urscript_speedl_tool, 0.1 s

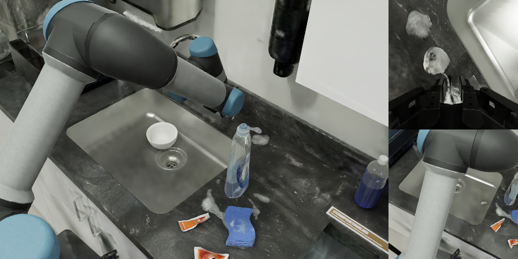R 111 841 1047, 31 94 14, -93 33 -15, 21. Camera 903, 0 66 75, 100 0 0

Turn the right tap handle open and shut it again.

speedl(in_tool([-0.006, 0.008, -0.003, -0.01, -0.01, 0.26]), a=5)
rq_move(191)
